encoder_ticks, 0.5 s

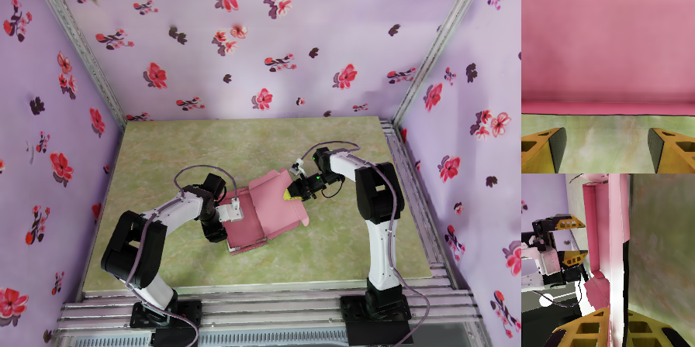R joints 13 129 89 -59 -66 -10, 347 -67 77, -27 87 -40, 13 -38 -91, 2. L joints -24 93 54 -42 7 49, 262 165 37, 7 -17 -98, -96 -29 -2, 59. Camera -150 43 986, 55 -2 -84, -3 -100 1
2194,3519,3066,1374,1300,1935,2,1772,3111,2657,1572,2130,2604,59

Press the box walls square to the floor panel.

2194,3519,3066,1374,1300,1935,0,1597,2933,2592,1469,2039,2444,60
